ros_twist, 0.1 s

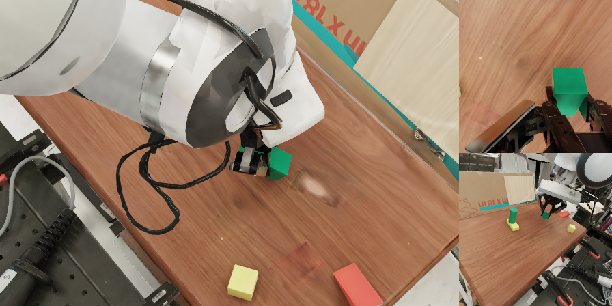R 552 -59 52, 6 -11 -99, 81 59 -2, 30. Camera 290 -321 812, 27 34 -90, 78 -62 0

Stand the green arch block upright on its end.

twist: {linear: {x: -0.013, y: 0.030, z: 0.007}, angular: {x: 0.54, y: 0.41, z: 0.07}}
gripper: {position: 0.000}
